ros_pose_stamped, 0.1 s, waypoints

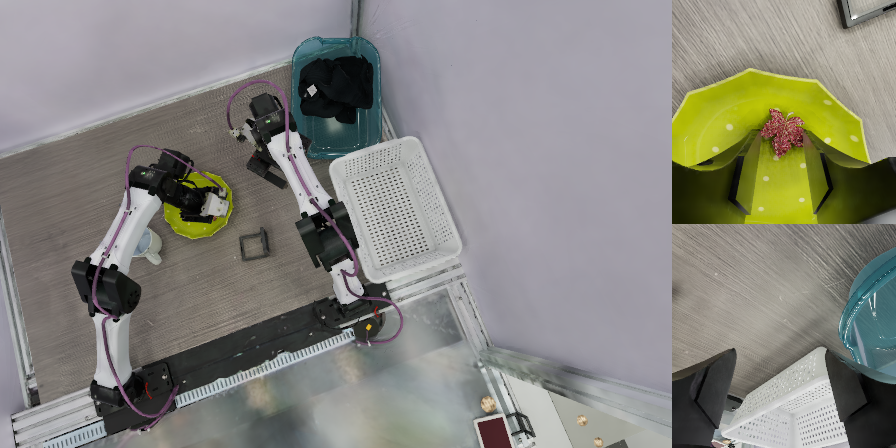R 376 -272 131, 11 11 -99, 64 -77 -1, 86. L 376 -23 25, -29 -44 -85, -86 51 2, 42. Camera 9 -263 1107, 19 -7 -98, -35 -94 0
right_pose: {position: {x: 0.3763, y: -0.2723, z: 0.1308}, orientation: {x: -0.938, y: -0.339, z: -0.069, w: 0.032}}
right_gripper: {position: 0.0858}
left_pose: {position: {x: 0.3763, y: -0.0235, z: 0.0248}, orientation: {x: 0.478, y: -0.834, z: 0.126, w: 0.245}}
left_gripper: {position: 0.0416}

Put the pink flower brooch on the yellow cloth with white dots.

right_pose: {position: {x: 0.3754, y: -0.2724, z: 0.1314}, orientation: {x: -0.937, y: -0.342, z: -0.070, w: 0.027}}
right_gripper: {position: 0.0864}
left_pose: {position: {x: 0.3763, y: -0.0235, z: 0.0448}, orientation: {x: 0.478, y: -0.835, z: 0.128, w: 0.241}}
left_gripper: {position: 0.0350}
